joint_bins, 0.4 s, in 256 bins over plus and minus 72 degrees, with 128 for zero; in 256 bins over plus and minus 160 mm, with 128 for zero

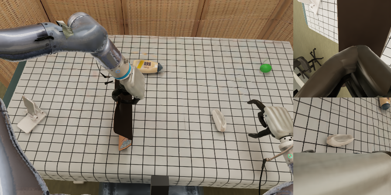R joints 10 -74 2 -86 -88 80 3, 344 -339 146, 31 62 -72, 90 4 43, 104, tips -21 72 137, -29 161 139, -36 80 97, -44 81 71, -62 81 66. L joints -81 -57 -38 -86 -123 54 222, 348 131 242, -22 60 -77, 7 -78 -62, 8, tips -2 100 110, 18 111 141, 22 76 85, 36 79 70, 53 80 66. Camera -5 27 871, 51 2 -86, 4 -100 0

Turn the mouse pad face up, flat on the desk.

128 128 128 128 128 128 128 255 128 128 128 128 128 128 128 128 128 128 128 128 128 128 128 127 115 124 130 138 124 120 0 128 128 128 128 128 128 128 128 128 128 128 128 128 128 128
